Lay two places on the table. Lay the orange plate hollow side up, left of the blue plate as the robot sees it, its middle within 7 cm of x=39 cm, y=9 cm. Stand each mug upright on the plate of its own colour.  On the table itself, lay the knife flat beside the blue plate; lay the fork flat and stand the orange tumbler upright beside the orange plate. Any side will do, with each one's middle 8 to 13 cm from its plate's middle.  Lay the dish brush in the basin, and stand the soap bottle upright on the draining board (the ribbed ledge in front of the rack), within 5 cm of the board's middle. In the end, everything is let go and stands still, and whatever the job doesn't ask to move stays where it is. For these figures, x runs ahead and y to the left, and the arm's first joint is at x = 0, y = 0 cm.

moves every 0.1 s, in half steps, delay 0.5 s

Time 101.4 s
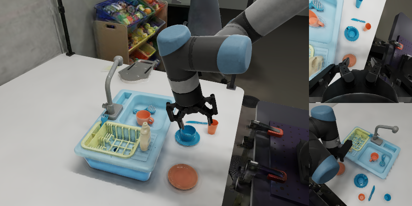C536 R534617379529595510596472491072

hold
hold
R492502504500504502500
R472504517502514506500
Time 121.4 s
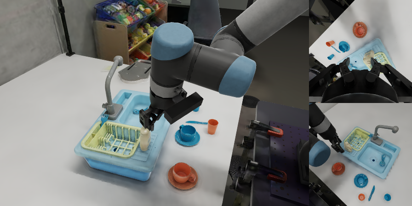C536 R504609377496594533418516445070

R375528555508530506500
R417524536504520504500
R452518521502512502500
R476514509
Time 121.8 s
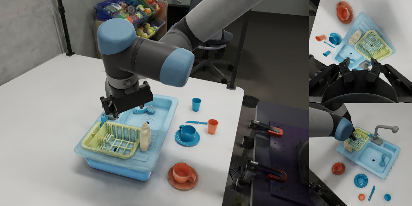C536 R480609388499593538409514462070

R490510504
R496508502
R500508500
R500506500
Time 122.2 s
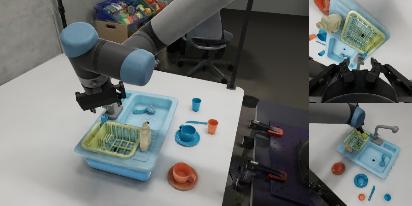C536 R463611395501591541404512475070

R500504500
R500502500
hold
hold
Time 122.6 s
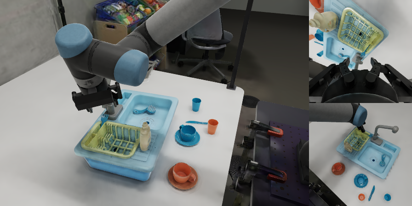C536 R461612396502591541403512477070

hold
hold
R496506506504512502466
R492514512506526504466
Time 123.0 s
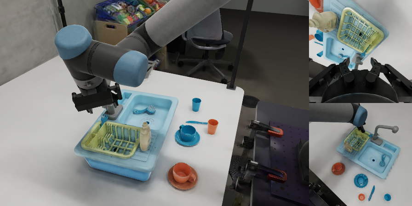C536 R461613396502591541403512477070

R486520516510538508466
R484526520510548510490
R482528522512552510477
R479530524512554512490
R479530524512556510500
R479530524512556512500
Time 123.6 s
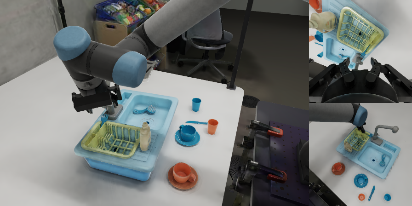C536 R461613397503591542403512481065

R479530524512556512500
R479530524512556512500
R487534524510542508500
R493538522508528506500
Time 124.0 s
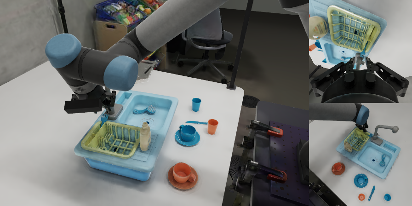C536 R459616399508589545400508502036

R501540522504516502500
R505542524502508502500
R507542528
R509544532
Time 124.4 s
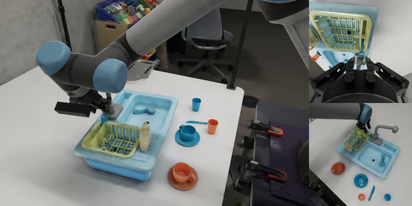C536 R456620402515587546403503526037

R513542532
R513534530
R513528526
R511520524
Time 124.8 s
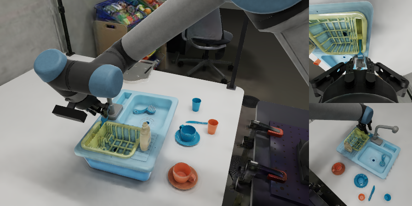C536 R455624403517587547406500534037

R509516522
R510512520
R510508518
R510506516
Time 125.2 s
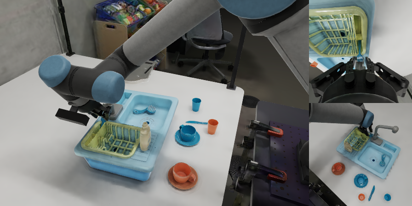C536 R456629405517587547406500534037

R508506516
R508506516500502498490
R508504514500502498490
R506504512500502498464
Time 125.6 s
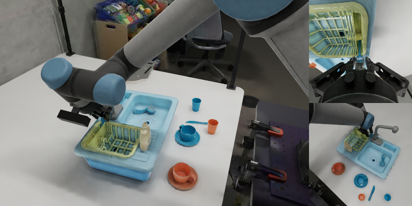C536 R456631406516587547406500534037

R504502506500502500464
R502500502500500500471
R500498500500500500474
R498498498500500500479
R498498498500500500479
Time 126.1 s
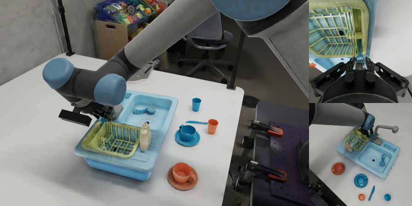C536 R457631407517587547406500534037

R498498498500500500479
R498498498
R498498498
R498498498
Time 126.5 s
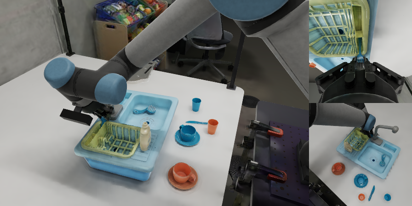C536 R457632409518587547406500535022

R498498498
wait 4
R498486498
R498474498
R498464498
R498454498
R498450498
R498452498
R498452498
R498450498
R498448498
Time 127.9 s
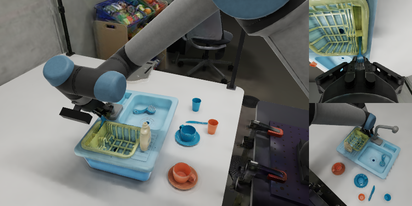C536 R457630409518587547406501535022

R498446498
R498446498
R498450498
R502452494
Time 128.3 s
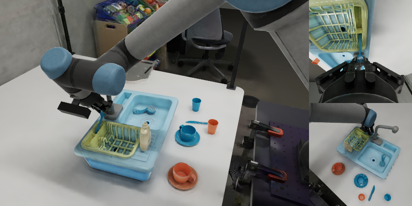C536 R457624409518587547406501535022

R504452488
R508452484
R510452480
R512452478
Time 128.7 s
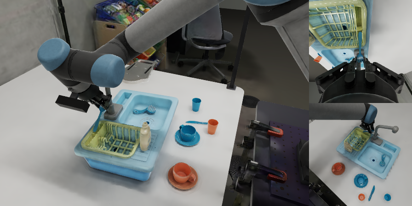C536 R457619409518587547406501535022

R513452476
R513452474
R513454474
R513456472
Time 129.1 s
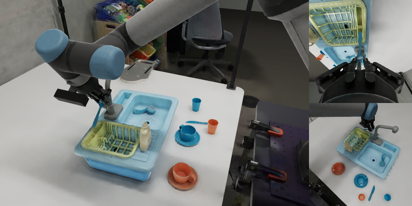C536 R458613408518587547406501535022

R515456472
R515456472
R515454472
R515454472
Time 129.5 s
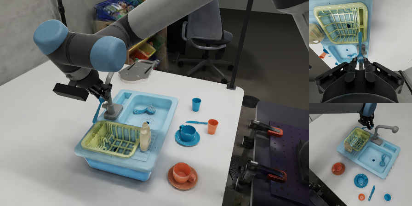C536 R459609407518587547407500536021

R515454472
R515454474
R513456474
R511466478
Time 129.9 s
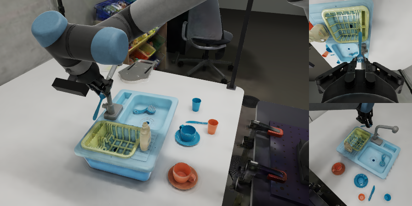C536 R461603404518587547407500536021

R506476482
R504486486
R502492488
R502496490
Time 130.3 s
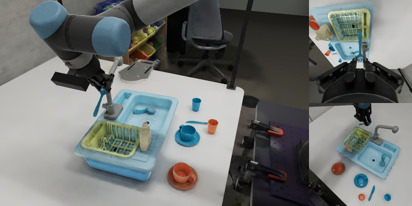C536 R463597402518587547407500536021

R500498490
R500500492
R500500494
R500500496
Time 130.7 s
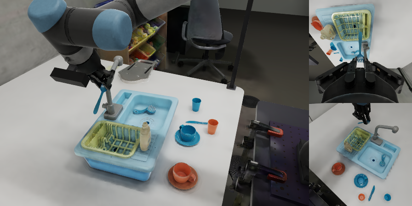C536 R464594401518587547407500536021

hold
hold
hold
hold
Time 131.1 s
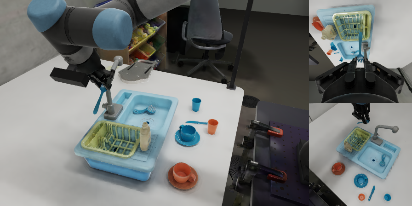C536 R464594400518587547406500535021

R506506492500502502490
R521522468498508506490
R546544431496518512490
R577570388492530520490
R613592349487542526490
R650610315485552530490
R625590351487542524490
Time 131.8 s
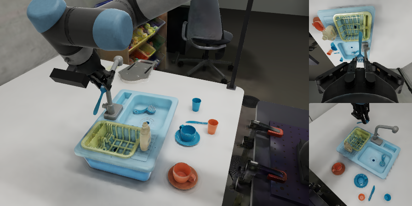C536 R464594399518587547406500535021

R652596337487548524490
R674598332486552522490
R643578365490542516490
R665580358488548516490
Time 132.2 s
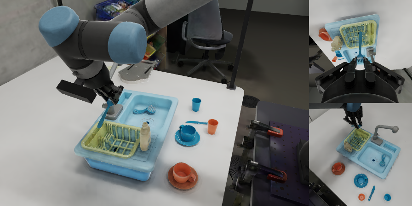C536 R472602388516589542411495545021

R677578360488550516490
R687576362488550514490
R677568376488546512490
R642552405490536508490
